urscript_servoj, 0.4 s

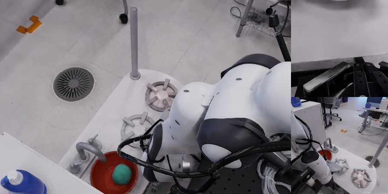R joints 4 96 -1 -86 61 195 120, 447 -102 -42, 11 -21 -97, 5 -97 22, 0. Camera 296 347 1088, 28 -42 -86, -83 -56 0
servoj([0.0765, 1.6716, -0.0109, -1.5074, 1.0694, 3.3967, 2.1026])
rq_move(255)

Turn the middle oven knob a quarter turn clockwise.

servoj([0.0659, 1.6381, 0.0060, -1.5479, 1.0660, 3.4082, 2.0897])
